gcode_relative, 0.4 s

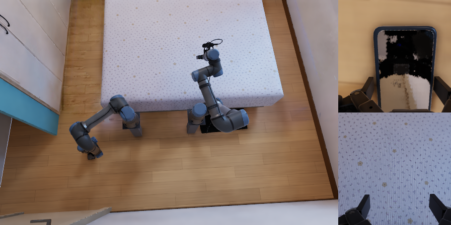R 377 -357 944, 47 1 -88, 3 -100 1, 87. L -188 836 6, 0 0 -100, 9 -100 0, 88. Camera -586 5 2521, 31 -3 -95, -6 -100 1

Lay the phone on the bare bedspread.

T1 G91 G1 X0.0 Y0.0 Z0.0 A0.0 B0.0 C0.0 S87.6
T2 G91 G1 X0.0 Y0.0 Z0.2 A-0.2 B-0.2 C-0.1 S40.3
